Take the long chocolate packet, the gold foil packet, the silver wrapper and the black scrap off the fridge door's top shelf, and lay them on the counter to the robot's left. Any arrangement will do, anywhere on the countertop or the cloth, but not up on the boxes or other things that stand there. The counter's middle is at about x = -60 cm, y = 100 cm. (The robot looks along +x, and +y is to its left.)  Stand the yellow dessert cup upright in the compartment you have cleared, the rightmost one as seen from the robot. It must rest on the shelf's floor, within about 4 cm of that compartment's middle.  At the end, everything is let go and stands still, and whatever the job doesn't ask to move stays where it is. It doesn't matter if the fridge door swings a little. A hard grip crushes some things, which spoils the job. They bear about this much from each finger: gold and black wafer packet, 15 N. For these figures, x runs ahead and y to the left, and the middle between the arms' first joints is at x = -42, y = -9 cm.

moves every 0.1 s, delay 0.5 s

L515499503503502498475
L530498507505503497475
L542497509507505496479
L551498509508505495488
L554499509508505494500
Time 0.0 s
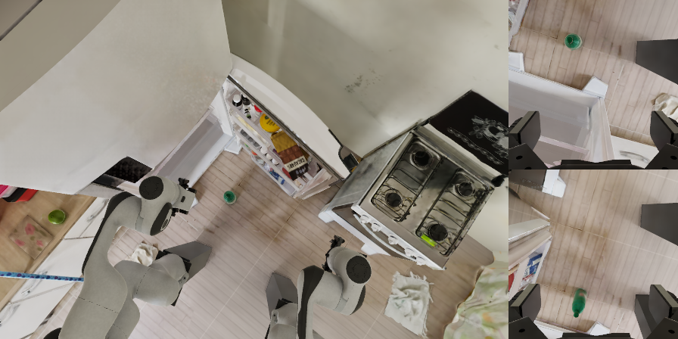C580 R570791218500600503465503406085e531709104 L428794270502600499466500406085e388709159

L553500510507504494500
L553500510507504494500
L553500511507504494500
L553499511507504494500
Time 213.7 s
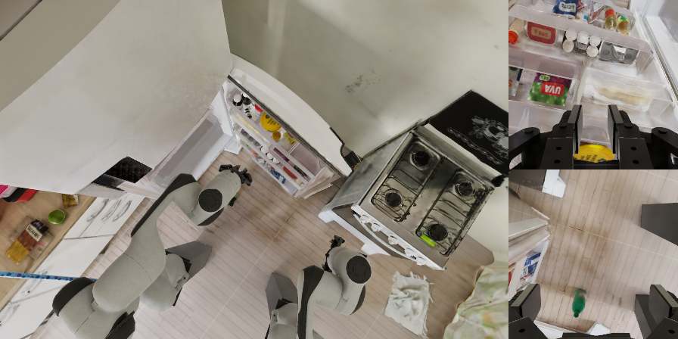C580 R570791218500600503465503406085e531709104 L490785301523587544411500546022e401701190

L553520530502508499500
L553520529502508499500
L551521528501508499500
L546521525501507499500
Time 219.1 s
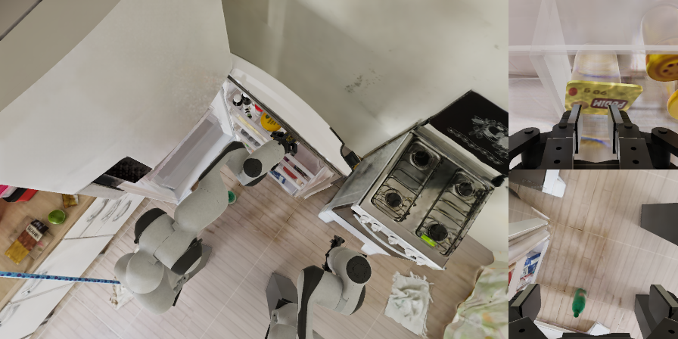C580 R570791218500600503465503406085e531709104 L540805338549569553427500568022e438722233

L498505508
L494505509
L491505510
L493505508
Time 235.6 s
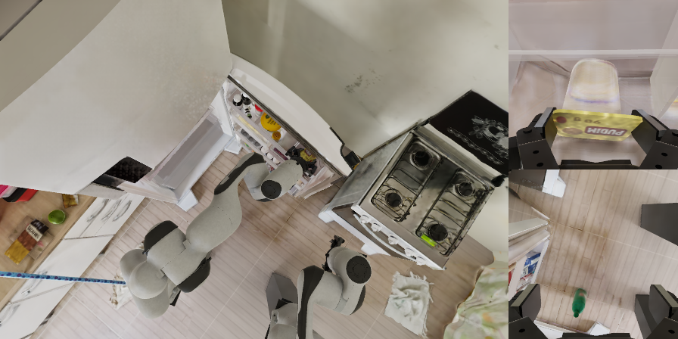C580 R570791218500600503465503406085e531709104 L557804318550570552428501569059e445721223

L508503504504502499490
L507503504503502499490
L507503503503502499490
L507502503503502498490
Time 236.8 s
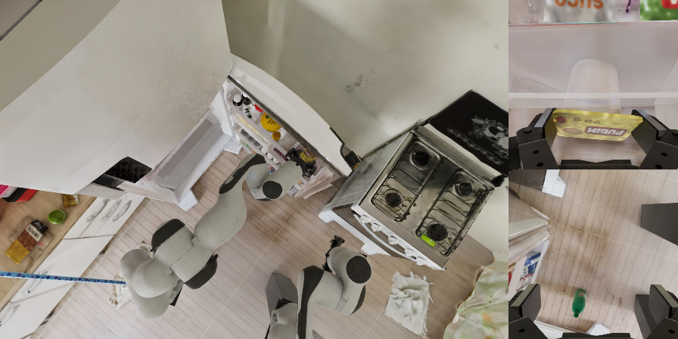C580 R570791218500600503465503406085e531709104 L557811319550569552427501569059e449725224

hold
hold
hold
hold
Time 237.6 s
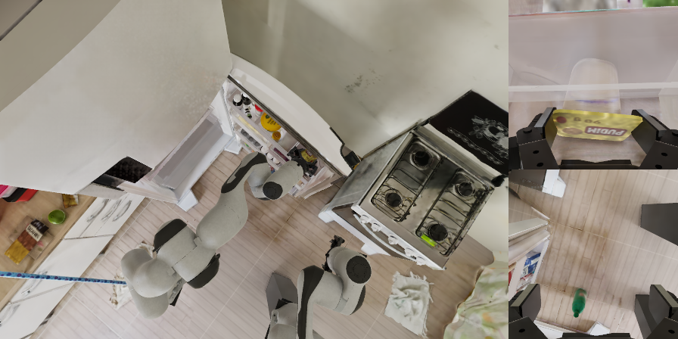C580 R570791218500600503465503406085e531709104 L559810320552567553429499570059e450726224

L499500500500500500514
L499501499500500500506
hold
hold
hold
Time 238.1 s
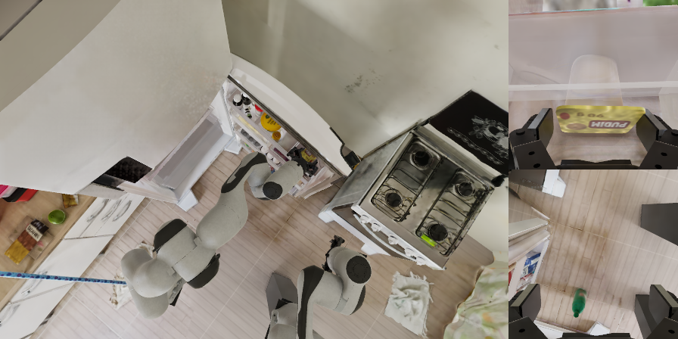C580 R570791218500600503465503406085e531709104 L559810320552567553429499570074e450726224

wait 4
L496494496
L493486492
L488477487499499501500
L482471481498499502500
L471462470495498505500
L460456461492498508500
L452452453490497510500
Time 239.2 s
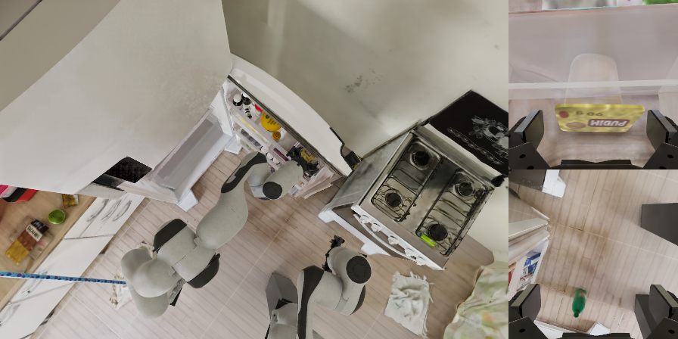C580 R570791218500600503465503406085e531709104 L559810320552566554429499570080e450725224

L448449447489498511500
L458464457492500509500
L469480469494501507500
L479496481496502505500
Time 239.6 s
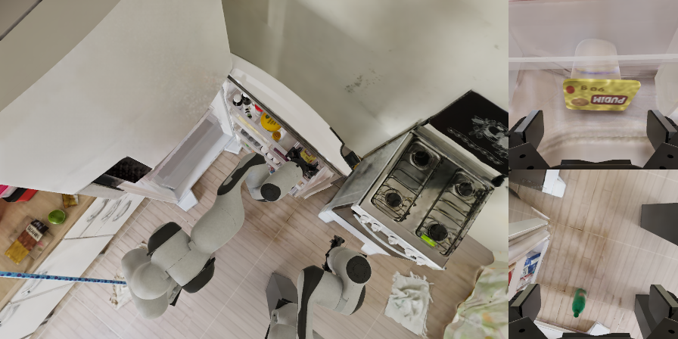C580 R570791218500600503465503406085e531709104 L556801316551567553428500569080e444719220

L486505488496502505500
L490507491497502504500
L493504492497501503500
L494500494498501503500
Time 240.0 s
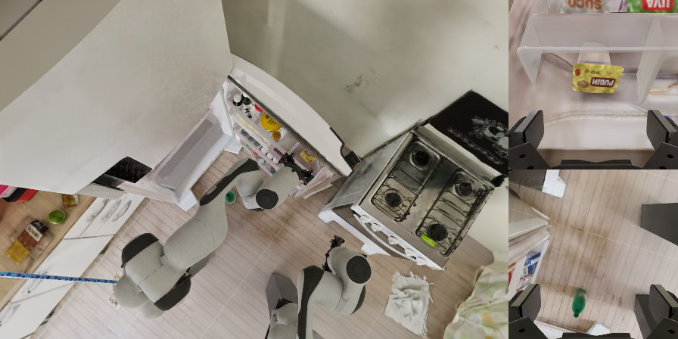C580 R570791218500600503465503406085e531709104 L546787306546573550426500567080e432710213

L496497495
L497496497
L498497499
hold
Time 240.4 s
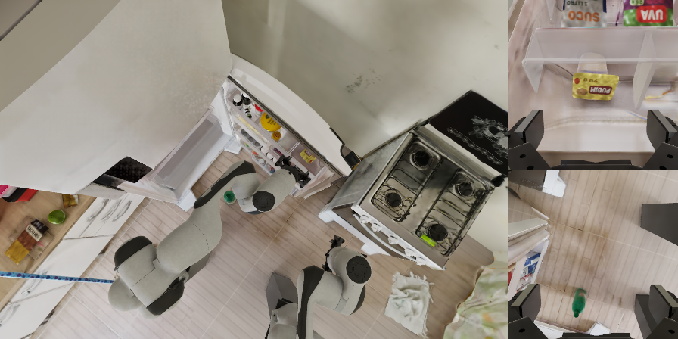C580 R570791218500600503465503406085e531709104 L544789304544576548426500567080e429708212

hold
L501502501
L501501501
L502501501
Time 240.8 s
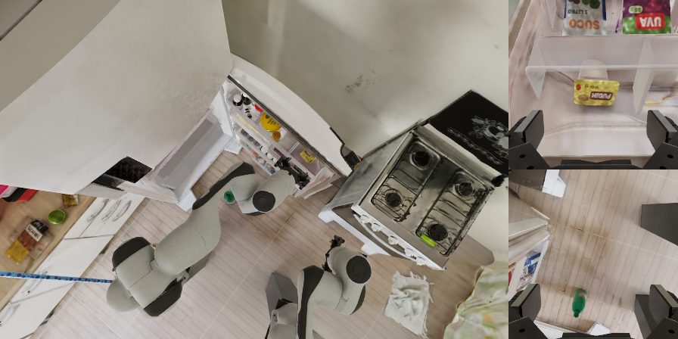C580 R570791218500600503465503406085e531709104 L543788303543577547427499568080e428708211

L502501501
L502500501
L502500501
L502500501
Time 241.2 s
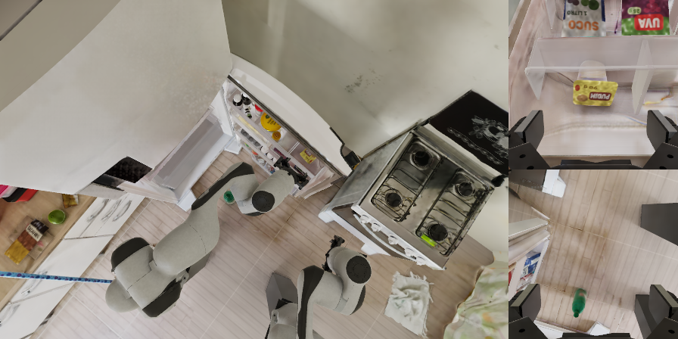C580 R570791218500600503465503406085e531709104 L543788303543577547427499568080e427708211

L502500501
L502500501
L502500501
L502500501
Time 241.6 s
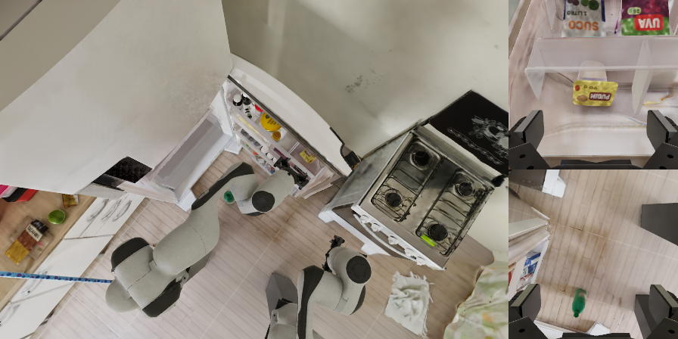C580 R570791218500600503465503406085e531709104 L543788303543577547427499568080e427708211

L502500501
L502500501
L502500501
L502500501
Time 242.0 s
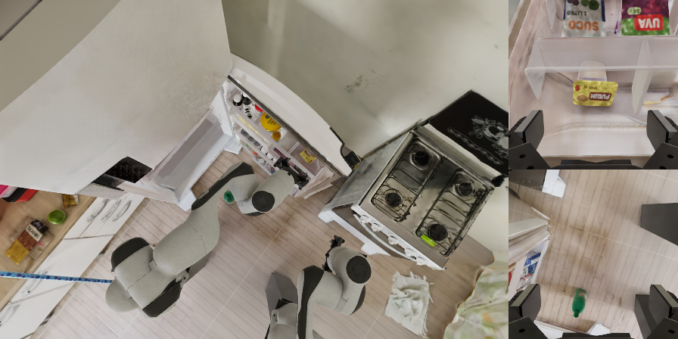C580 R570791218500600503465503406085e531709104 L543788303543577547427499568080e427708211

L502500501
L502500501
L502499501
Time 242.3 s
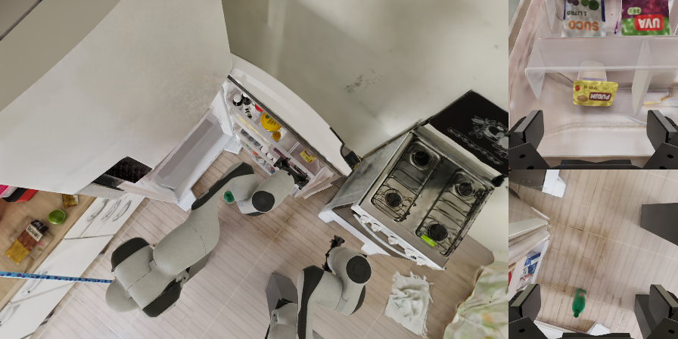C580 R570791218500600503465503406085e531709104 L543788303543577547427499568080e427708211

done
